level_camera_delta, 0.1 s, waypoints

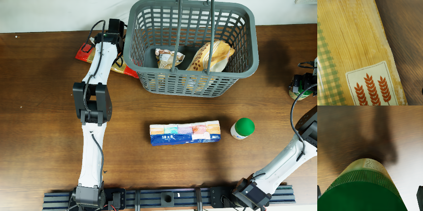R 586 845 390, 4 97 25, 98 1 -19, 109. L -225 870 557, -29 90 33, 59 -11 80, 116. Camera 894, -1 93 36, 100 1 0

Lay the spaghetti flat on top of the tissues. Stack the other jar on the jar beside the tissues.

R496504500499499500501 L497507496497501501501
